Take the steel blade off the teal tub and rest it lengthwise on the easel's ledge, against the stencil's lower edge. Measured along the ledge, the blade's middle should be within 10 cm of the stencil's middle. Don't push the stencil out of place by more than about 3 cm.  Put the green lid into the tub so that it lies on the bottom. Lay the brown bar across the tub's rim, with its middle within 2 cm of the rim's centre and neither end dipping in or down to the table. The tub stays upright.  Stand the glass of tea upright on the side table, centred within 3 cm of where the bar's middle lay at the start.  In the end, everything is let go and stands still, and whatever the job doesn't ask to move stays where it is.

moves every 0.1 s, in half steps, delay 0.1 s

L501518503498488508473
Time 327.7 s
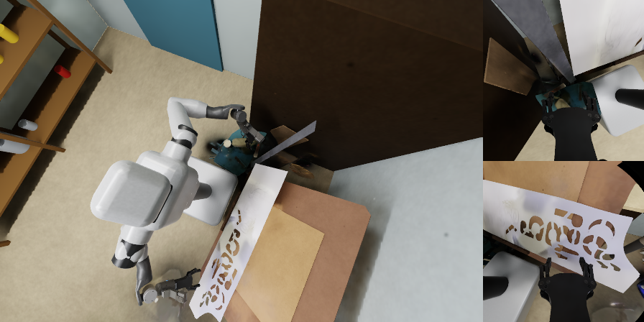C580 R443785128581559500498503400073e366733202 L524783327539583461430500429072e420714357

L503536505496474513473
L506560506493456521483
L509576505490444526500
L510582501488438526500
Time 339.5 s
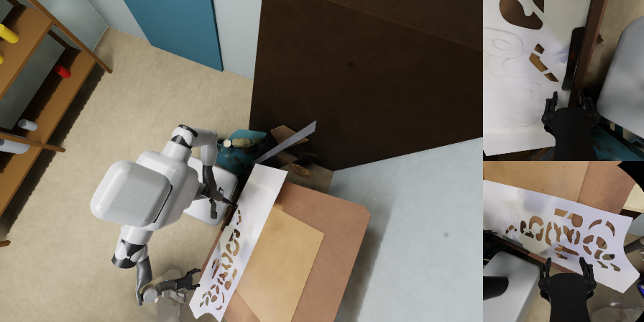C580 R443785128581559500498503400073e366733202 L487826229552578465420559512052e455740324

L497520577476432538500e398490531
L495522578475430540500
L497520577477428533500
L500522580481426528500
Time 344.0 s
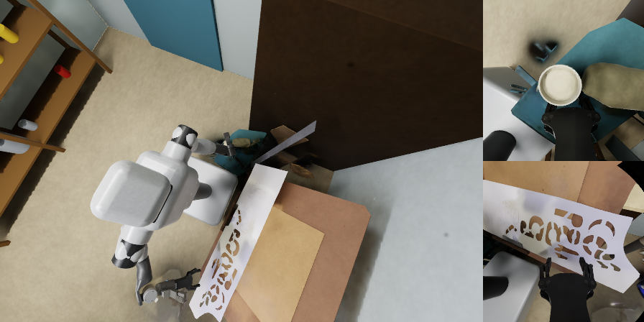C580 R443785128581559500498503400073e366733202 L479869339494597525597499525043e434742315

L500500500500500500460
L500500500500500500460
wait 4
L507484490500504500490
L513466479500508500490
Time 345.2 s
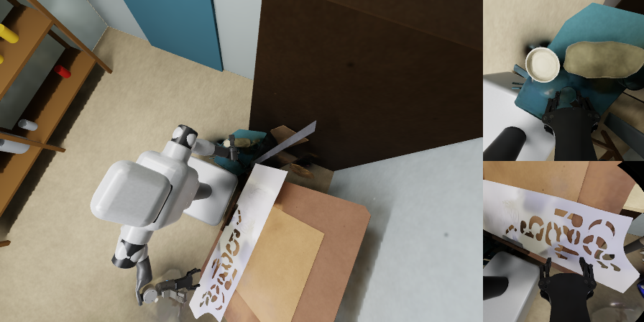C580 R443785128581559500498503400073e366733202 L488860330499597526600500503043e431741317

L578480493502580501490
L578480486502580501490
L581480494501580498490
L579482503501580498490
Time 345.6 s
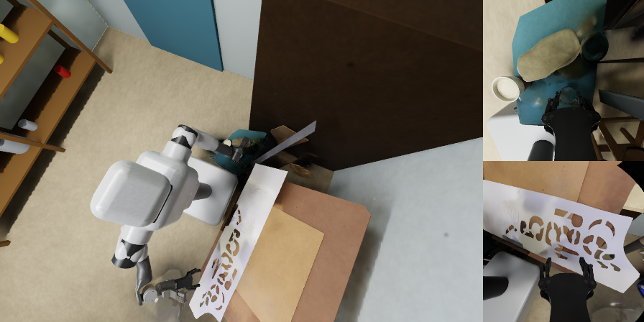C580 R443785128581559500498503400073e366733202 L504856327513597522585500448043e437739329

L571484520500578500490
L566486529500578500490
L563488539503580499490
L561490540502580501490e563466547
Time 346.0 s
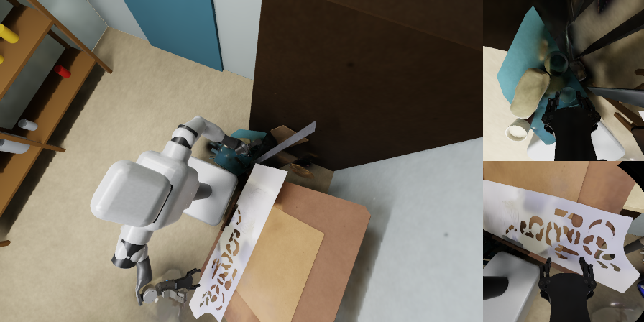C580 R443785128581559500498503400073e366733202 L519853330524597509541498409043e448733341

L553506552504568501490e567474527
L546520562502558501490
L528526557502540501490
L519526552504522499490
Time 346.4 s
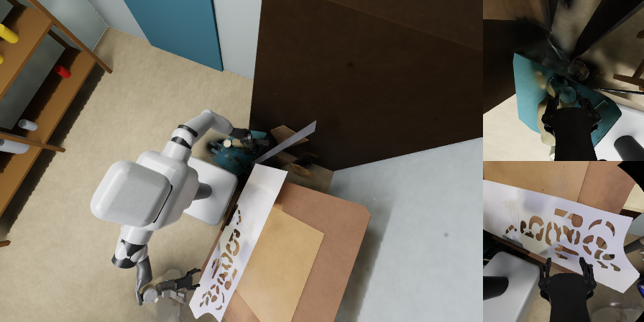C580 R443785128581559500498503400073e366733202 L529855339526597497494498400043e460729346

L507516523502510501490
L502506507
hold
hold
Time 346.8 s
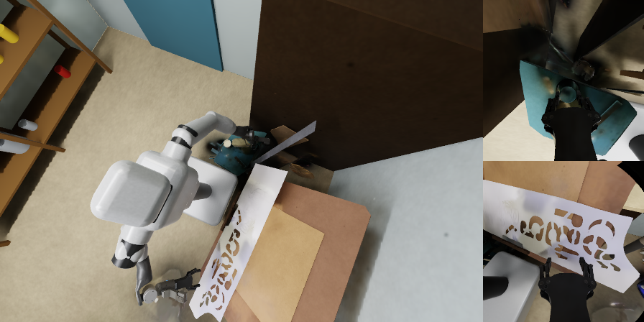C580 R443785128581559500498503400073e366733202 L530857344526597496487500401043e466729344

hold
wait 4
L501508498
L503518497
L503518497
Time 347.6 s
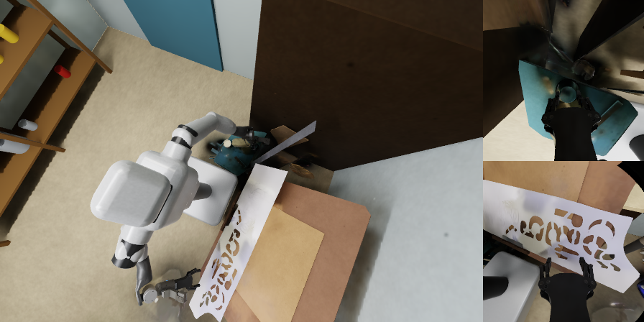C580 R443785128581559500498503400073e366733202 L530859344525597496487499401043e467729342

L505514497
L504508501500500500514
L503502499500500500510
L501500503500500500508
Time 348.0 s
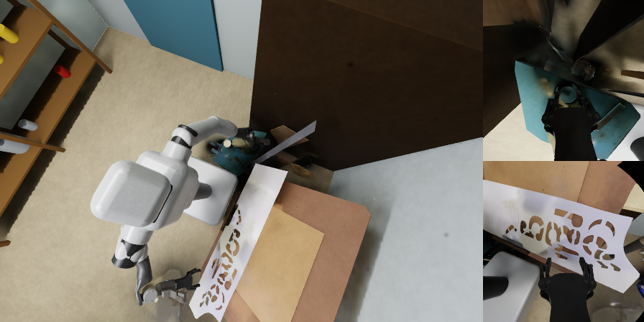C580 R443785128581559500498503400073e366733202 L531861343525597496487499401047e469731338

hold
hold
hold
hold
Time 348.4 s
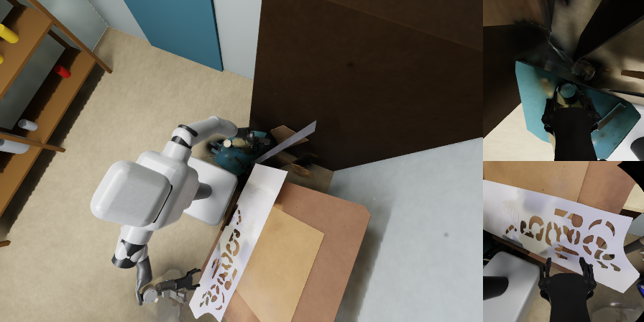C580 R443785128581559500498503400073e366733202 L531861344525597496487499401051e469731339

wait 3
L499480497500500500485
L497460497500502500485
L469446492503512503490
L443440482505522506500
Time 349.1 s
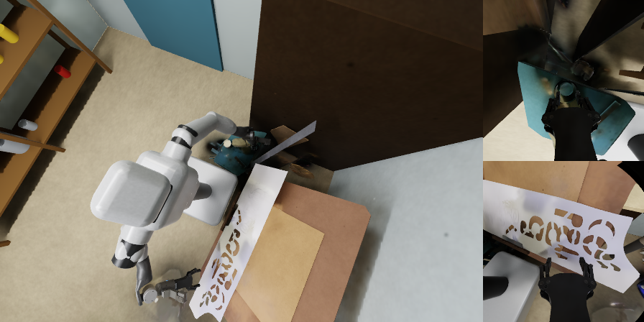C580 R443785128581559500498503400073e366733202 L530856343525597496485500401038e465727345

L422438469504532508500
L413436469504534508500
L406472458503540509500
L405510449505544510500
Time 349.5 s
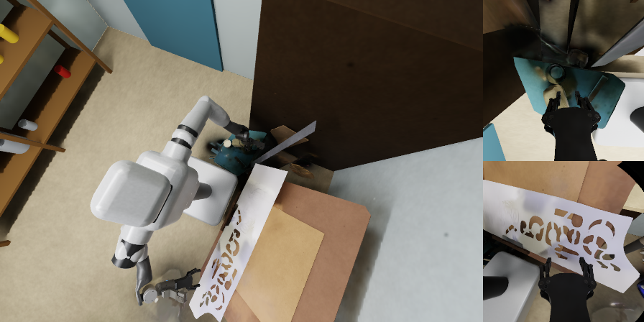C580 R443785128581559500498503400073e366733202 L516844337520598495464502407037e457717359

L410548445505542512500e489524482
L424568447503538511500
L437572453501530509500
L449568461500530506500
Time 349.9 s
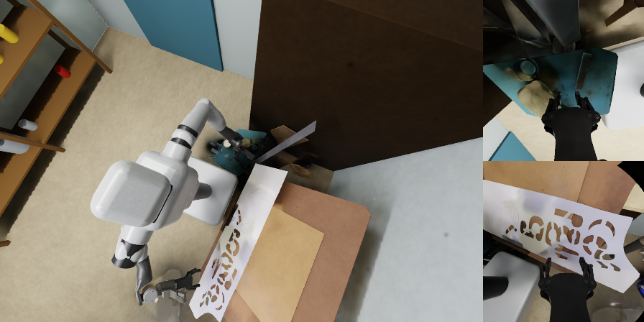C580 R443785128581559500498503400073e366733202 L499854326511599493438501422037e455721356

L462552474501522504500
L476536484501514504500
L492518493501506503500
L500506500
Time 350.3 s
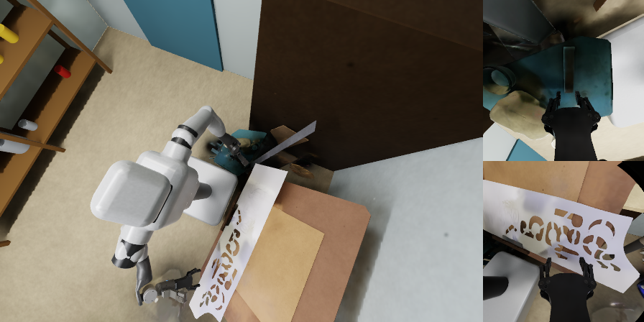C580 R443785128581559500498503400073e366733202 L492863321507599492427499431037e457727350

L501500503
hold
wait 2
L499510497500502500500
L498518493
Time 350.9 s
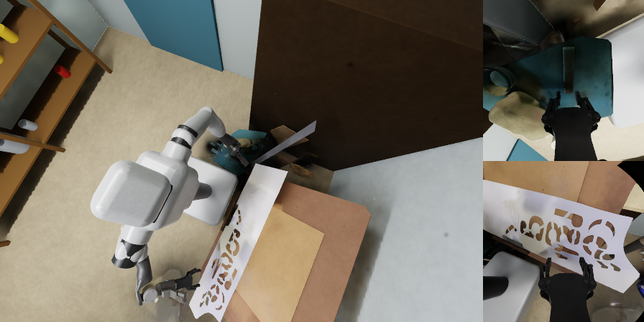C580 R443785128581559500498503400073e366733202 L492864321507599492427500432037e457727348

L499522491
L501522496
L500516500
L500510500
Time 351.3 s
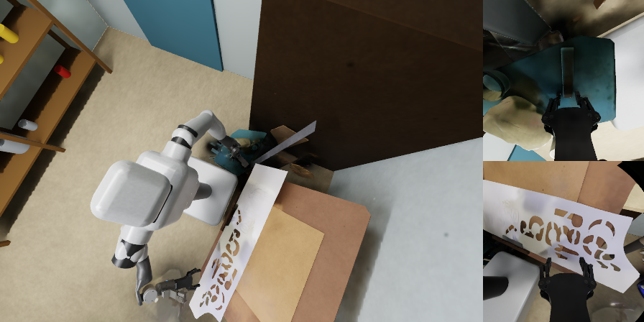C580 R443785128581559500498503400073e366733202 L492868320507599492427500432037e457730345

L501506498
hold
hold
hold
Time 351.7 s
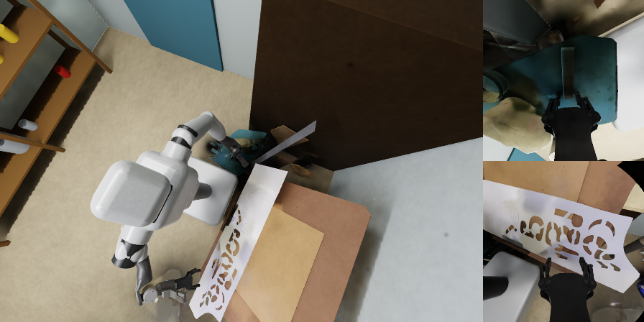C580 R443785128581559500498503400073e366733202 L492869320507599492427500432037e458731344

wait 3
L500502500
hold
hold
L500502500
hold
hold
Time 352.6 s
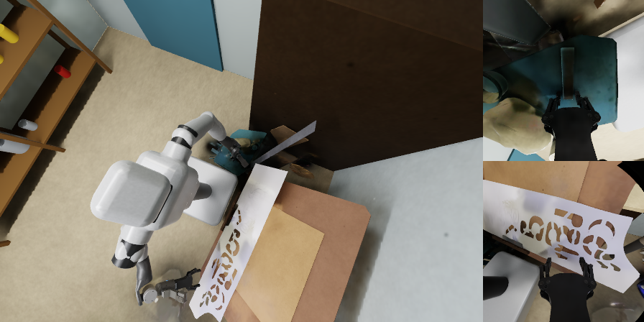C580 R443785128581559500498503400073e366733202 L492869320507599492427500432037e458731343

L500502500
hold
L500504500
hold
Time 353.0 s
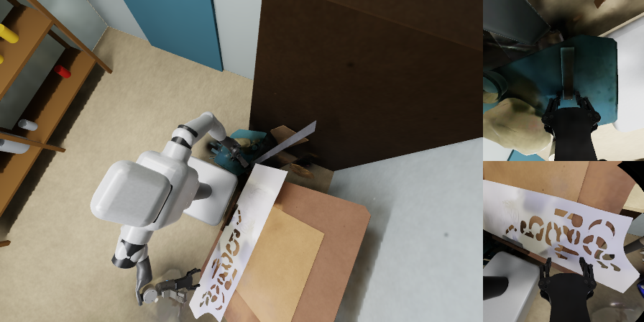C580 R443785128581559500498503400073e366733202 L492870320507599492427500432037e458731343

hold
hold
L500502500
hold
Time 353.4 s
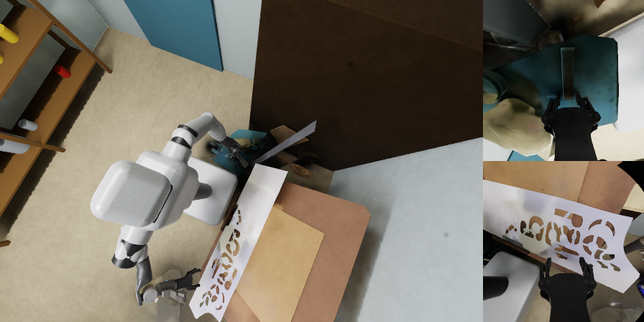C580 R443785128581559500498503400073e366733202 L492870320507599492427500432037e458731343

L500502500
L500500500
hold
L500498500
L500496500
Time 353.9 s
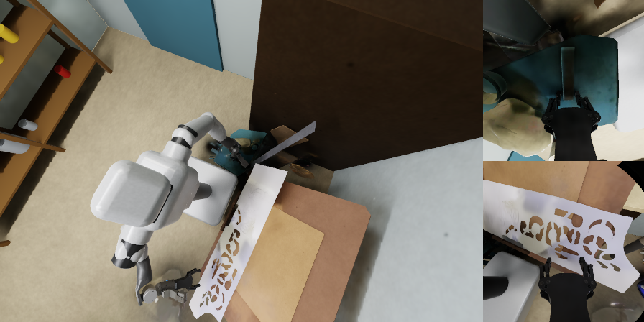C580 R443785128581559500498503400073e366733202 L492870320506599492426499432037e458731343

L499498504
L498500506
L499500504500500500463
L499500504500500500463
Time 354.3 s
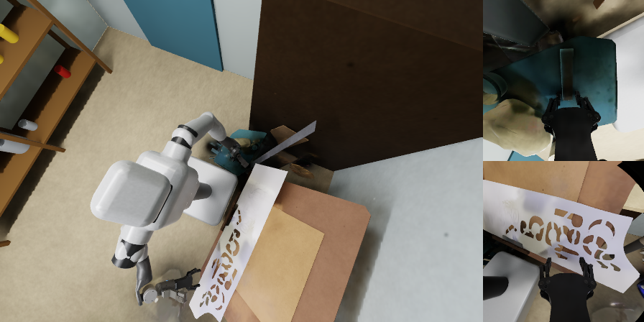C580 R443785128581559500498503400073e366733202 L492870319507599492426499432031e458731343

L498500506500500500475
L501500504500500500475
L501500503500500500475
hold
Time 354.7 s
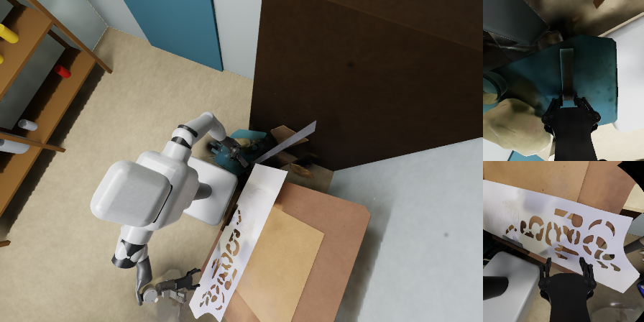C580 R443785128581559500498503400073e366733202 L492870320507599492426499432025e458731344

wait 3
L500480500
L500462500500498500490
L505462504499480502490
L508470507501462503490
L517474512501446503490
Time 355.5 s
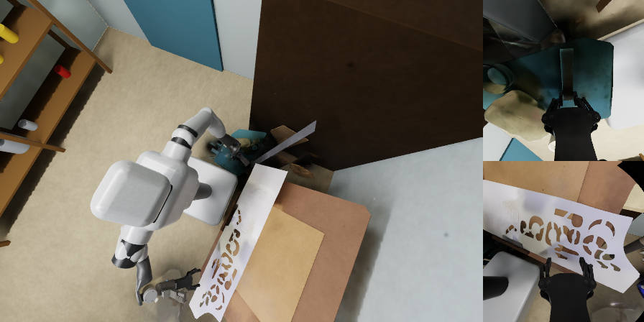C580 R443785128581559500498503400073e366733202 L493864321506600493434499425025e456728348

L519474512501436504490
L524476512501434503490
L524476510499434502490
L528480511499432502490
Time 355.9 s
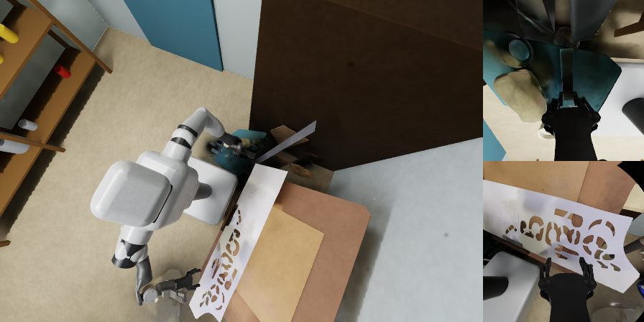C580 R443785128581559500498503400073e366733202 L497858325506600498475499403025e450729348

L536484513500432500490e465530458
L543490509500432500490e475538444
L547496510500430500490
L558498510501430498490
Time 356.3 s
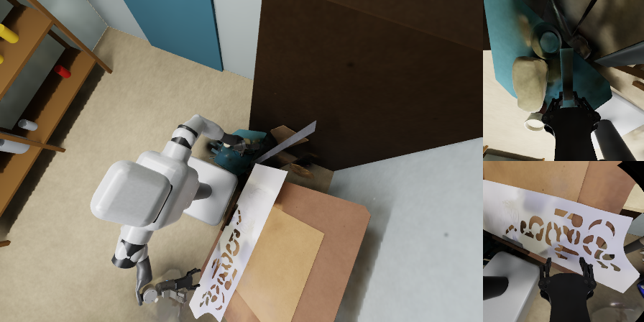C580 R443785128581559500498503400073e366733202 L504856328505600502524501403025e445734340

L562498509501430498490
L560500508501430496490
L560502510501432496490
L554506508499436496490
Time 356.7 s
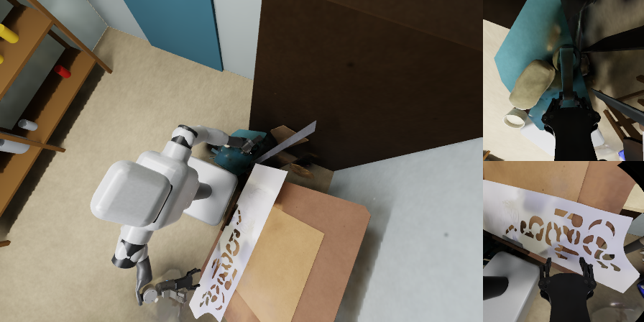C580 R443785128581559500498503400073e366733202 L516856332505600507569501427025e451739329

L553506510500440494490
L538504506501456498490
L527504502500470500490
L514502496499486497490
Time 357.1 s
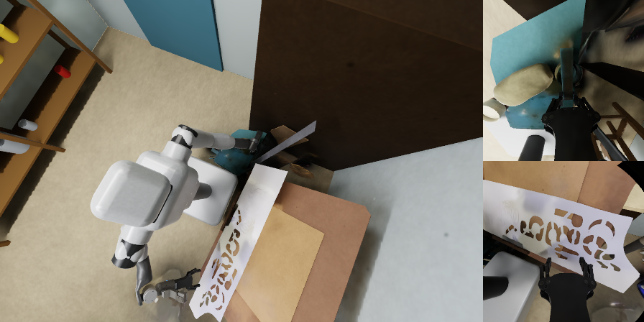C580 R443785128581559500498503400073e366733202 L525857335505599510591500458025e460740321

L504500495
L499500496
hold
hold
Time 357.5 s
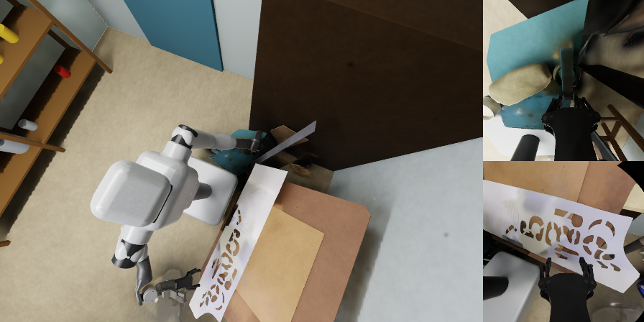C580 R443785128581559500498503400073e366733202 L526857335505599509592499461025e462740320

hold
L499512497
L499524497
L498524499
L502516501
L503508503501500503519
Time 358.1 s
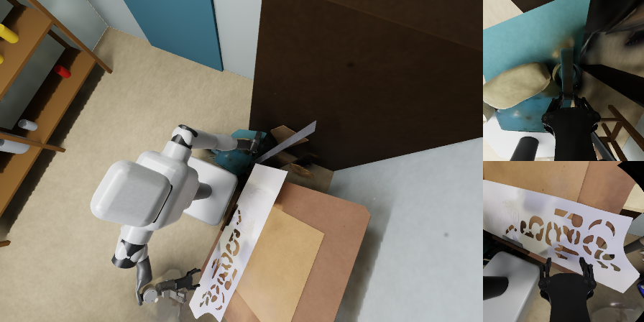C580 R443785128581559500498503400073e366733202 L526861334505599509592499461025e465740319

L503502503502500501519
L504498501500500500516
hold
hold
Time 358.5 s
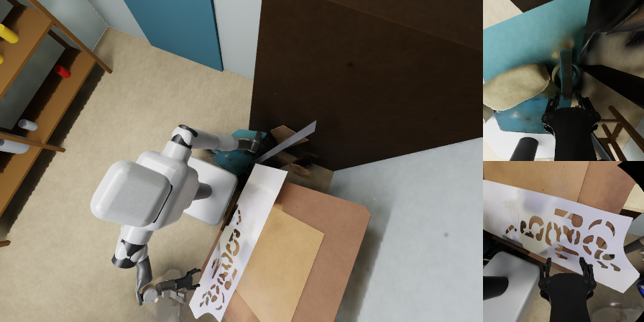C580 R443785128581559500498503400073e366733202 L526862334505599509592499461043e466739319

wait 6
L500480500
L497460501
L466458496501510498529
L433462492498520499529
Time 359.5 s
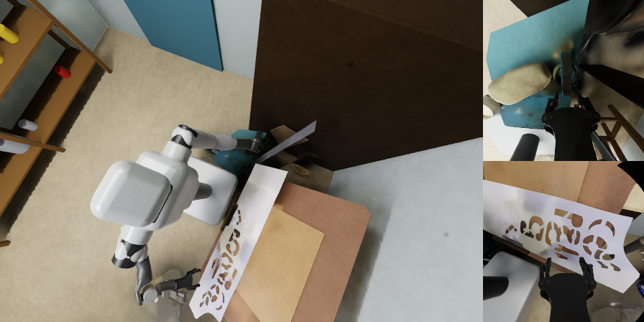C580 R443785128581559500498503400073e366733202 L526856334504599509592500460048e460740321

L400466492497526501518
L392464498499528502500
L384472510499532502500
L386476523499534502500
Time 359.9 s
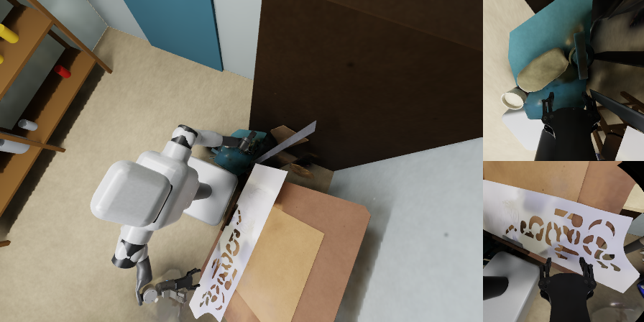C580 R443785128581559500498503400073e366733202 L507849333506600507582499443071e437739327

L388482545501534504500
L393486555499536502500e425446554
L401498557499534502500e441448549
L406508554501528504500
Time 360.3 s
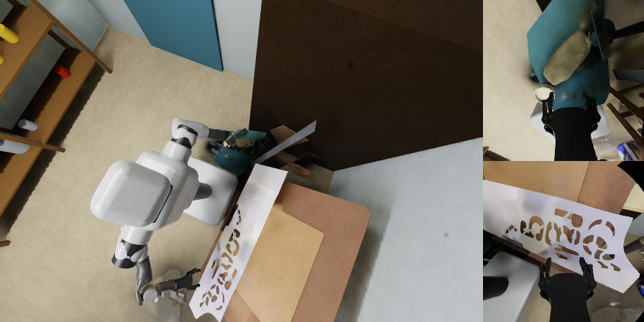C580 R443785128581559500498503400073e366733202 L487846341507600504565499424071e420730338

L431510539501520503500
L448510526499514502500
L475506513499508502500
L489502507
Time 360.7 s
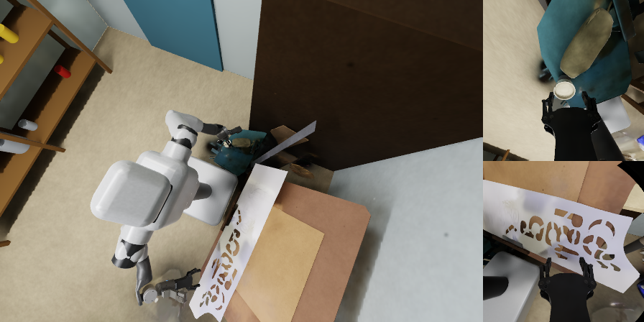C580 R443785128581559500498503400073e366733202 L475847348506600503555499416071e416723344

hold
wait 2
L498512499
L497524501
L500530500
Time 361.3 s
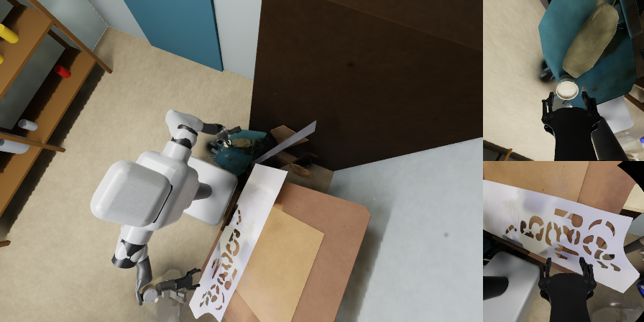C580 R443785128581559500498503400073e366733202 L474849348505600503554500416071e416724344

L502530501
L503524499
L502520501
L502510501501500498460
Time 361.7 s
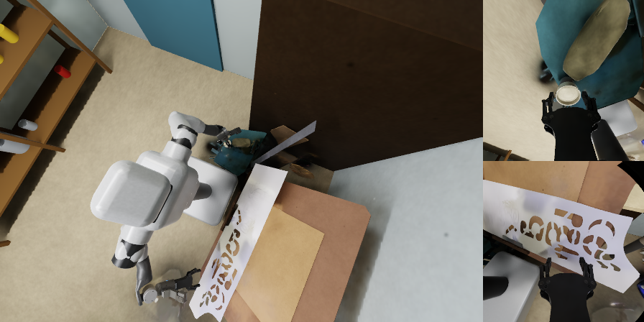C580 R443785128581559500498503400073e366733202 L473854348505600503554500416071e419726343

L502504501501500498460
L501500498500498500460
L501500498500498500460
L501500498500500500460
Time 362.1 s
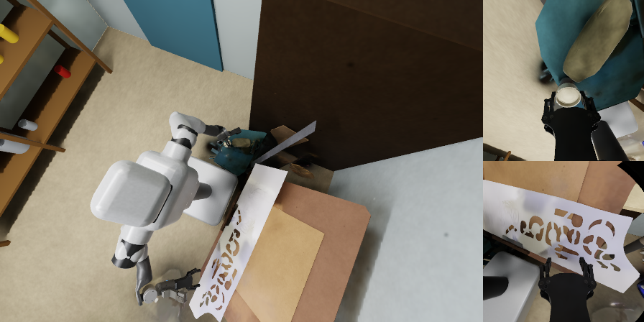C580 R443785128581559500498503400073e366733202 L474855348505600504554500416060e420727343

hold
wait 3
L499486489
L496472478
L508476454
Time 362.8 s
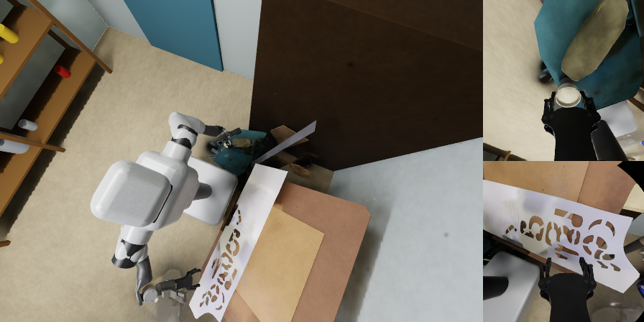C580 R443785128581559500498503400073e366733202 L474853347505600503554500416060e419727342

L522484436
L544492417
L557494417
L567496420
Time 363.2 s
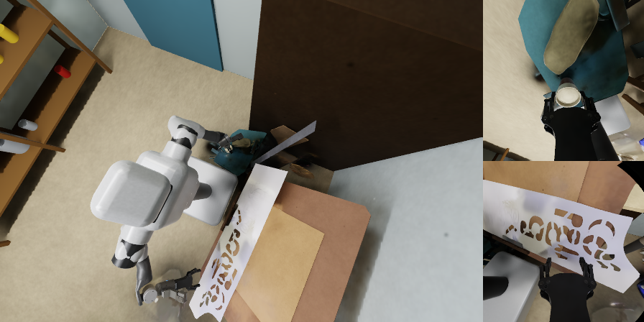C580 R443785128581559500498503400073e366733202 L478851334505600504554501416060e418729337

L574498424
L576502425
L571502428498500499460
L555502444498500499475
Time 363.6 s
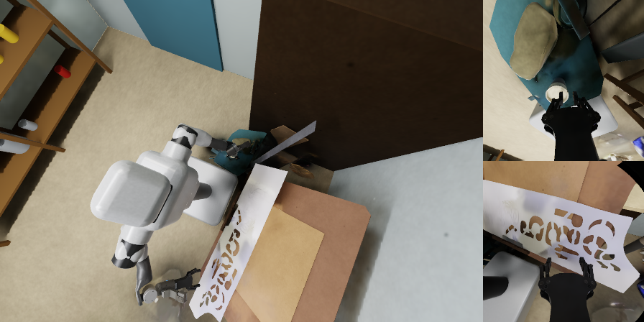C580 R443785128581559500498503400072e366733202 L493851319505600504554500416018e425736330

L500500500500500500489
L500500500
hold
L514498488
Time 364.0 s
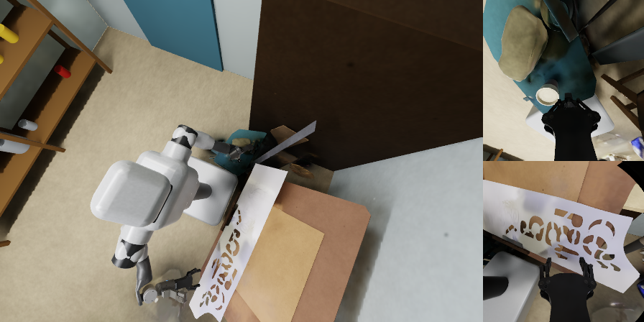C580 R443785128581559500498503400072e366733202 L496851315505600504554500416000e429738327

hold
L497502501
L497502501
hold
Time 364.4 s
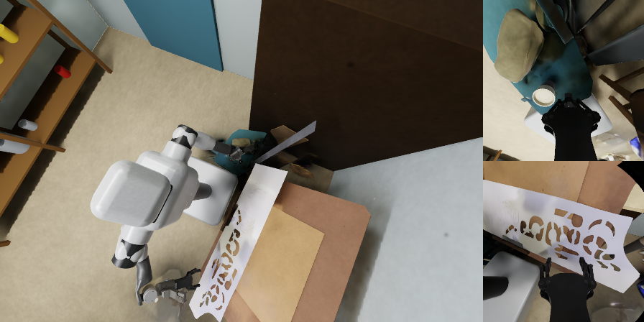C580 R443785128581559500498503400072e366733202 L497850314505600503554500416000e430738326

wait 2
L496488505498500499540
L491476510498500499540
L482482524501500498540
L476492530501500498540
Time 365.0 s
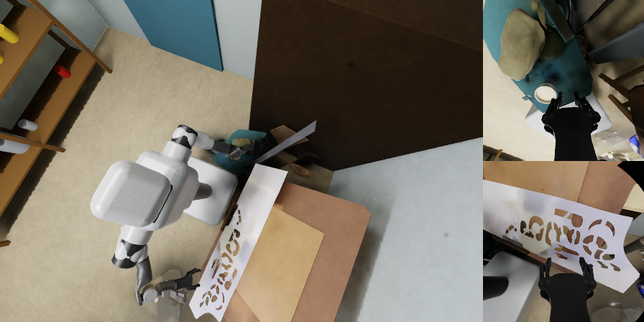C580 R443785128581559500498503400072e366733202 L496848315506600502554499416035e427737328

L471498533500500500531
L473500533500500500517
L473500533501500498505
L473500533
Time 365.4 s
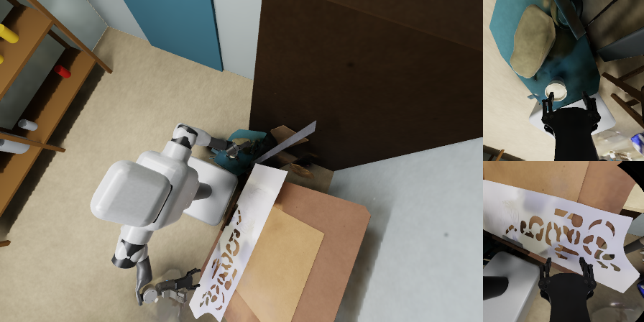C580 R443785128581559500498503400072e366733202 L490848321506600502554499416071e423734331

L474500530
L479498527
L488498517
L498498508
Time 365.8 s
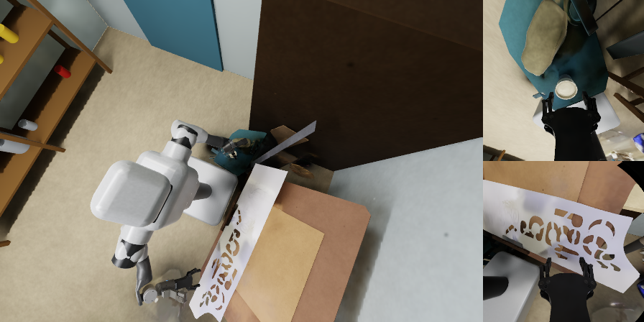C580 R443785128581559500498503400072e366733202 L485848326506600502554499416071e420732334

L503498503
L503498503
L503498503
L503498503
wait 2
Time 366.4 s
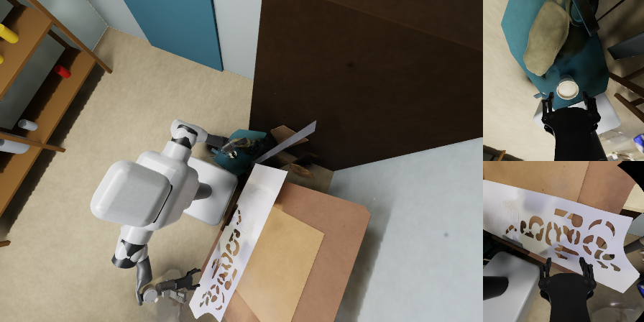C580 R443785128581559500498503400072e366733202 L485848326506600503554499416071e420732334

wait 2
L500512500
L501524498
L499530497
L501530498
